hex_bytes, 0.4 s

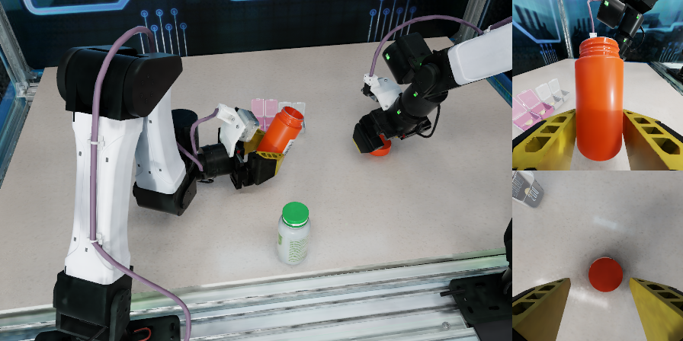R 246 585 682, -19 90 39, 89 -1 46, 78. L 26 549 614, 91 10 39, 39 0 -92, 52. Camera 620, 0 70 71, 100 1 0

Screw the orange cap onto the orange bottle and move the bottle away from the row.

7E38168798018028052817FB8047FD8008008009D9
